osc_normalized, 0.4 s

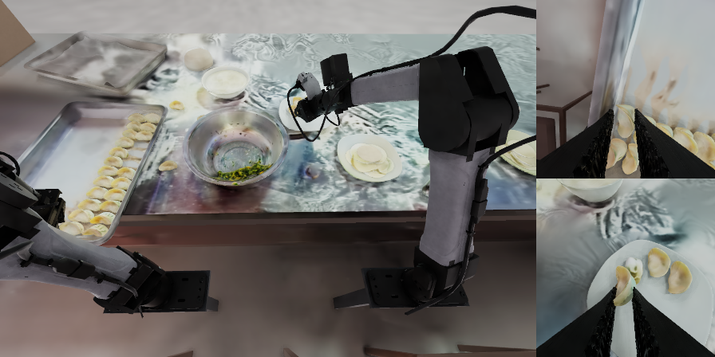R 527 -70 48, 55 44 -71, 62 -79 0, 22. L 135 540 40, -3 22 -97, 99 15 0, 30. Camera -59 51 541, 54 -2 -84, -2 -100 1

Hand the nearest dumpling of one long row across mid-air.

[0.000, 0.001, -0.059, 0.000, 0.000, 0.000, 0.54, 0.016, -0.027, -0.056, 0.003, -0.002, -0.003, 0.35]
